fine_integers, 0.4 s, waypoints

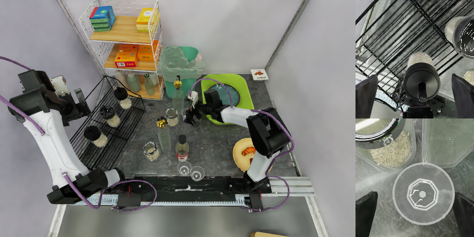R 368 -23 74, 31 80 -52, 92 -38 -3, 84. L 209 418 318, 49 24 -84, 44 -90 0, 82. Camera -114 17 859, 50 2 -86, 0 -100 -2
36843,-2317,7383,-19477,-12766,-10742,8360,20948,41825,31849,-28215,-6535,-8372,8228

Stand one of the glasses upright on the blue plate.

38198,-1715,5684,-19728,-12655,-11006,8360,20926,41804,31870,-28215,-6535,-8372,8360
